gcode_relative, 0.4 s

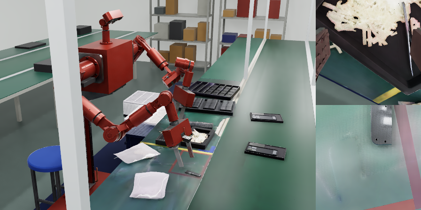R 529 -287 56, 35 -8 -93, -22 -98 0, 93. L 377 71 97, -18 -17 -97, 67 -74 1, 57. Camera 896 -1679 841, -32 88 -34, 94 34 0

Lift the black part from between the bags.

T1 G91 G1 X24.4 Y-17.2 Z2.0 A-0.9 B-2.3 C-1.6 S94.0
T2 G91 G1 X0.0 Y0.0 Z0.0 A0.0 B0.0 C0.0 S55.5
